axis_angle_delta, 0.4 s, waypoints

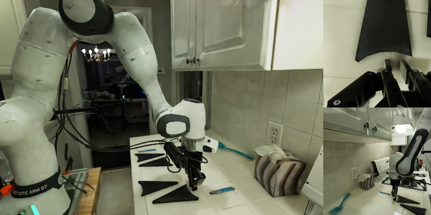R 515 -20 13, 1 0 -100, -8 100 0, 20. Camera 282 -526 462, 22 95 -23, 97 -24 -4

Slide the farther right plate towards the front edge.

position: -1.8 -0.1 0.4; rotation: -0.34 0.72 0.60 0.8; gripper: 2.0
